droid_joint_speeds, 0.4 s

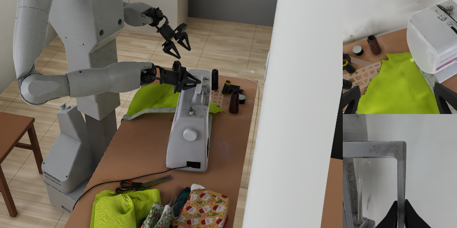R joints -22 -38 58 107 48 -19 10, 564 27 349, 78 58 -25, 22 12 97, 9. L joints -40 4 3 -137 6 47 -1, 356 239 319, 77 0 -63, 0 -100 1, 89. Torso joints -65. Base. Camera 1284 -1219 1347, -44 64 -63, 83 56 0

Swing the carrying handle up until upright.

[0.09, -0.03, -0.01, 0.00, 0.08, 0.04, -0.28, 0.96, 0.00, 0.00, 0.00, 0.00, 0.00, 0.00, 0.00, 0.01, 0.000, 0.000, 0.000, 0.000]
